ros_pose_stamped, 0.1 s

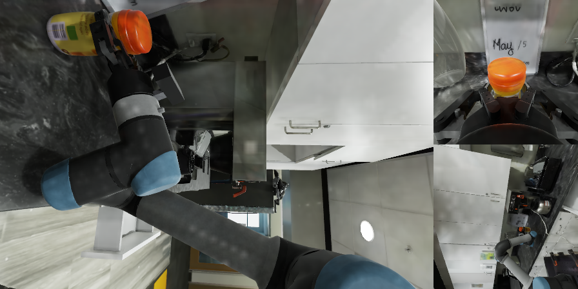R 593 417 114, 79 47 -38, 51 -86 0, 71. Camera 186 550 342, 69 -72 -9, 7 -5 100
pose: {position: {x: 0.5927, y: 0.4169, z: 0.1136}, orientation: {x: -0.801, y: -0.223, z: -0.536, w: 0.147}}
gripper: {position: 0.0706}

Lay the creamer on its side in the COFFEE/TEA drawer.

pose: {position: {x: 0.5772, y: 0.4010, z: 0.1349}, orientation: {x: -0.800, y: -0.223, z: -0.537, w: 0.147}}
gripper: {position: 0.0304}
